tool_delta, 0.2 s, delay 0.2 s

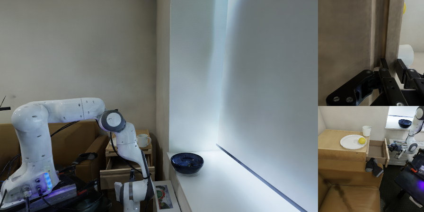R -187 615 1046, -14 -15 98, 3 -99 -15, 22. Camera 737, 0 14 99, 100 0 0

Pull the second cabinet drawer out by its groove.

R502505473502499499479
